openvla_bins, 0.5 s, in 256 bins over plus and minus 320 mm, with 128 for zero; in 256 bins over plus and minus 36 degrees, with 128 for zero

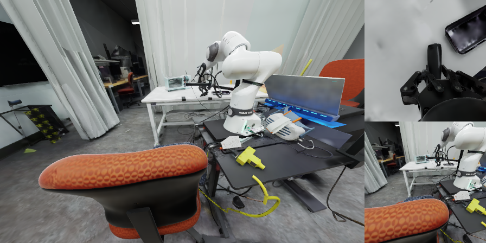R 296 -376 1346, 31 65 70, 82 18 -54, 46. Camera 364, -5 -88 -48

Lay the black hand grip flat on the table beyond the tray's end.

128 128 128 128 128 128 19
